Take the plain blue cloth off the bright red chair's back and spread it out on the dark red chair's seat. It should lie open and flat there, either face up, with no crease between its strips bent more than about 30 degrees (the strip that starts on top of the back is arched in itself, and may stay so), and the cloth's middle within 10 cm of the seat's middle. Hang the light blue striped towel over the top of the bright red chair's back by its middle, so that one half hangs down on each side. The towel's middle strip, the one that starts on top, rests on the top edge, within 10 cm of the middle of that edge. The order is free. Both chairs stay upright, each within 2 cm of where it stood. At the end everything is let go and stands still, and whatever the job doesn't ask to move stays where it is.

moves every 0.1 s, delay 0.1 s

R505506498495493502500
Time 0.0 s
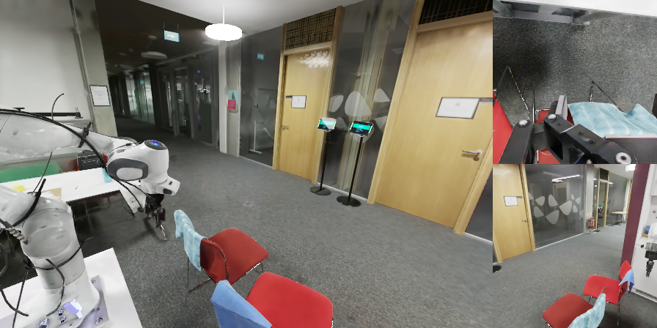C518 R407624426478596518430472565088e326526351

R511513496491487504500
R516518494486480505500
R520521493483477507500
R522522492482476508493
R523522491481475509493
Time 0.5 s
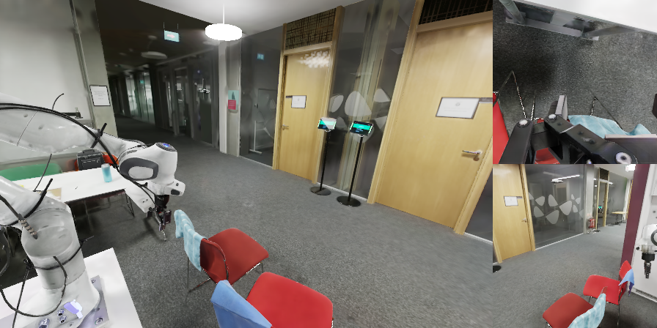C518 R410628425474596504421476556087e335521358

R524521490481475509493
R524521491481475509500
R523520491481475508500
R523519491481475508500
R523518491481475508495
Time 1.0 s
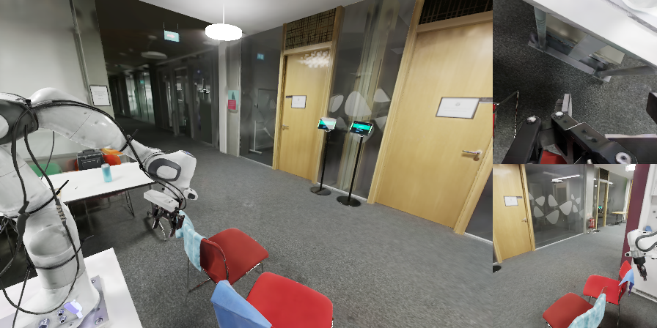C518 R418637421469592477409479536079e353516376

R523518492481475508495
R523518492481475508494
R523518492481475508500
R523518492481476508500
R523517492481476508500
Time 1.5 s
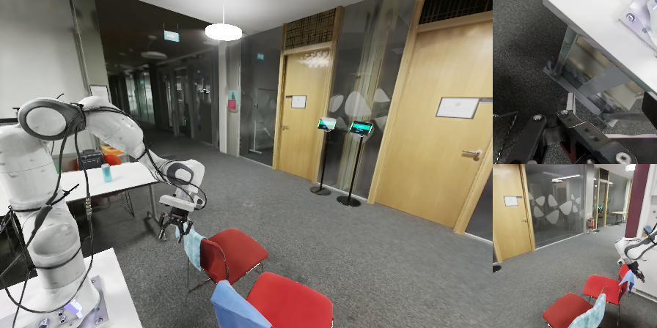C518 R425645419474582450404477512072e367518392

R524517492481476508495
R524516492481476508495
R524516493481476508495
R523516493481476508500
R523516493481476508500
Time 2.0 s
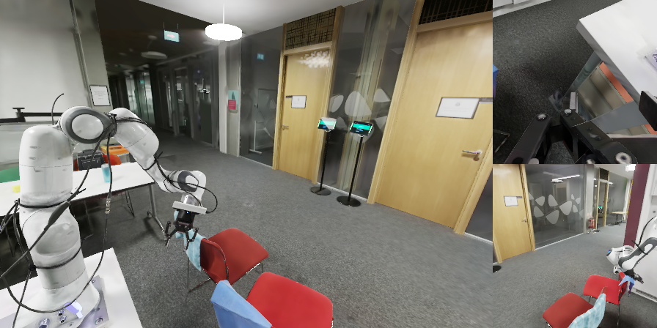C518 R432653416486568428405469490066e376524407

R523516494481476508500
R523516494481476508495
R524515494481477507495
R524515494481477507494
R523515494481477507500
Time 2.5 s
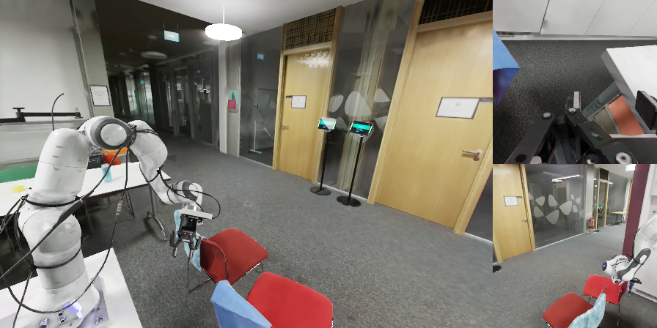C518 R440660413505551414414458470060e382532419

R523515495481477507500
R523515495481477507500
R523515496481476507495
R523515496481476507495
R523516496481477507494
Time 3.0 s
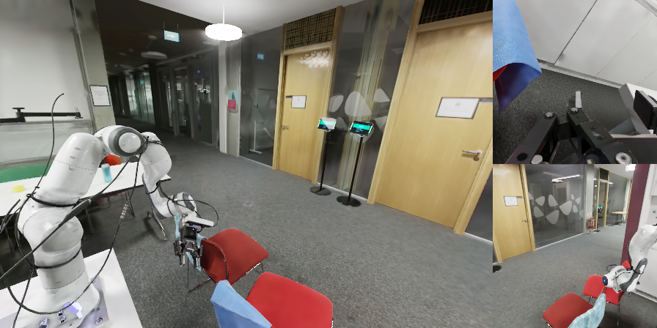C518 R447668411527534410429444457055e386541429

R523516496482477507500
R523517496482477507500
R523517496482477507500
R523517495482476507500
R522518495482476507500
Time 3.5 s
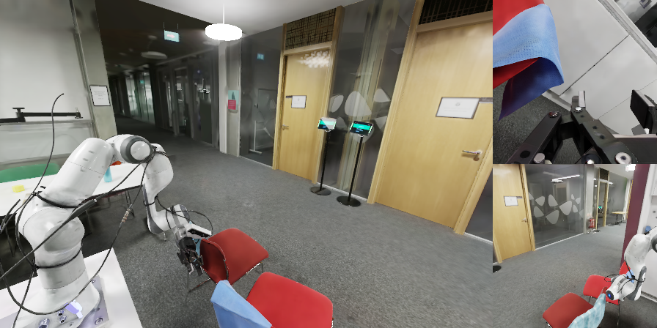C518 R455675410550519416447430452051e388550437

R515512496487483505500
R514512496488484505494
R514510497489485505494
R514509497489485505495
R509507497492489505500
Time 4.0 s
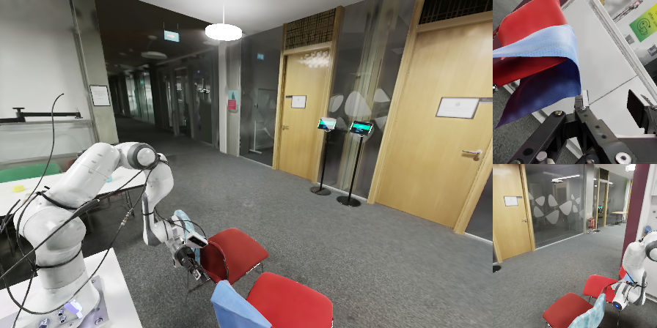C518 R461680409567509426461420454045e388558442

R507507497493491504500
R507506498494491504500
R508505498494491504500
R508506497493491505500
R508506496493491505500
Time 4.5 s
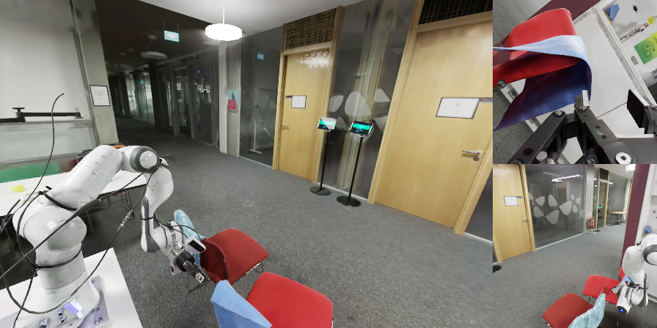C518 R464683408575505434468416457044e388562445

R507506497494492504500
R504503497495494503500
R502501498497496503500
R501500499498497502500
R501499499499498502500
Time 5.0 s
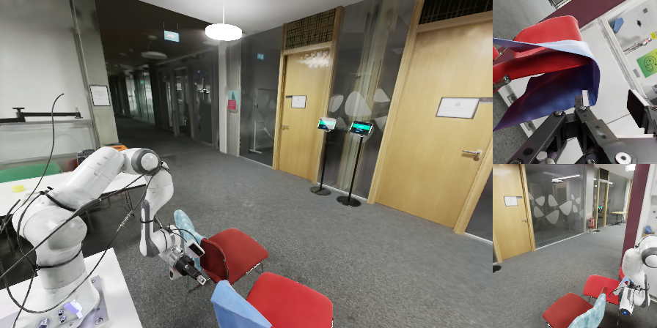C518 R466685408579504438472413459044e389565446

R501498499499498502500
R500498498
R500498499
hold
R499498501
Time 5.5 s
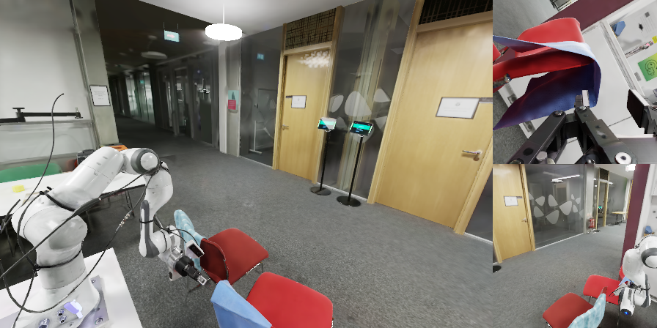C518 R466685407580504440474412460044e388565446

R499498501
R500498501
R500498500
hold
hold
hold
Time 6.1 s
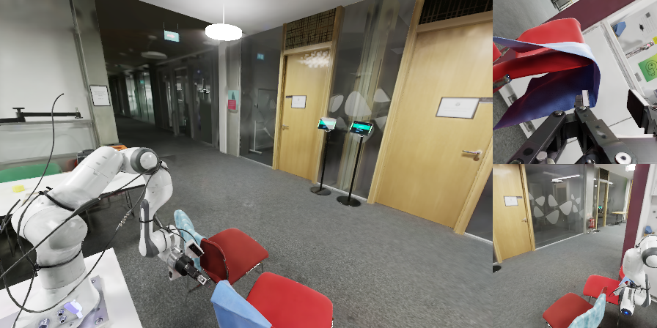C518 R466685408580504440474412460044e388564446

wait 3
R508502493501500499500
R516503486503500499500
R523504480505500498500
R527506476506501497500
R525507477506501496500
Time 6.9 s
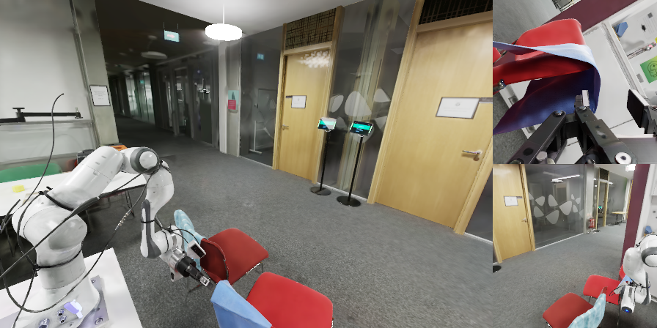C518 R470684405580505440475413458044e389564445

R522508480505501496500
R520509485504500497500
R519510489503500497500
R515510493502500497460
R510510497502500497460
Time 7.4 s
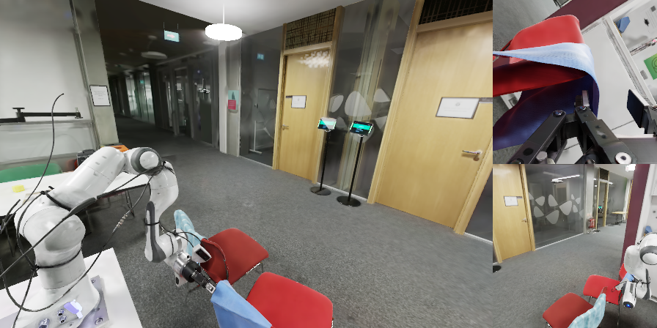C518 R477684397579507439474414456043e393564442

R507510499502499497460
R505510501502499497469
R505509501502499497479
R505509501502499497488
R504508500
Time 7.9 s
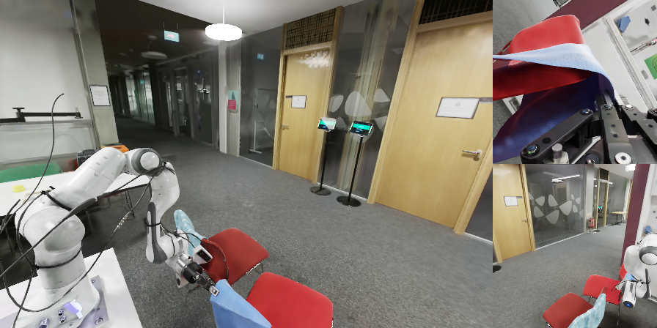C518 R478685397579507440473415455004e394565442

R503506500
R502503500
hold
hold
R500498499
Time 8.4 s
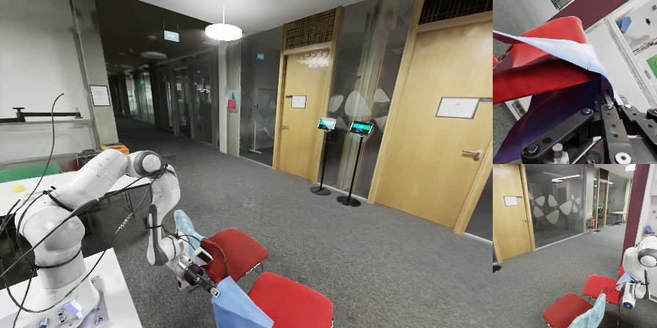C518 R479687397580506440472416454003e395567443

R500498499
R499492500500501500497
R499486500501502499497
R499479500502502499497
R499473500503502498497
R497476500503502499497
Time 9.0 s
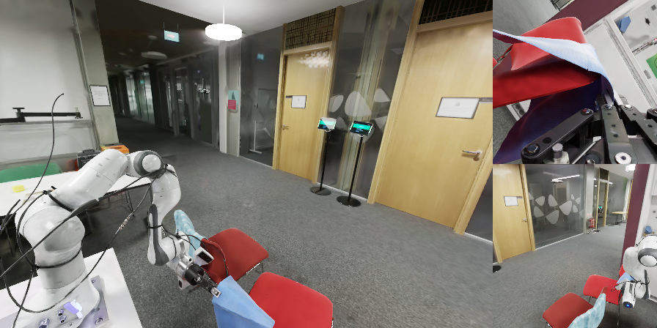C518 R480686397580506440471416454003e395567443

R495480499
R493486499
R493489499
R493491498
R494491499
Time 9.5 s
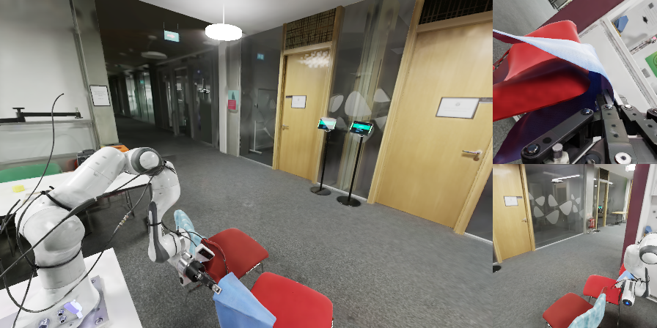C518 R481682397579506439470418452003e395563441

R494492499
R496493501
R497496501
R499498502
hold
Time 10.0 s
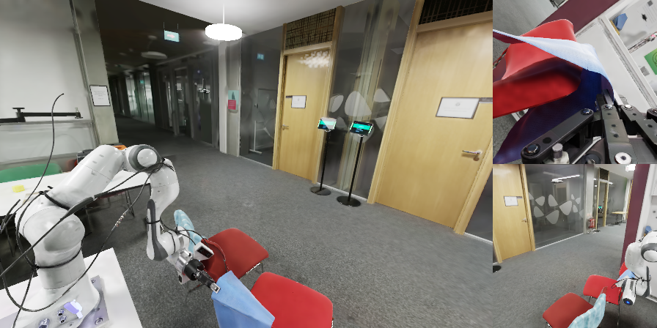C518 R479680396579507439469418452003e394561440

R500502502
R500503502
R500503502
R500502501
R501502501
R501502500
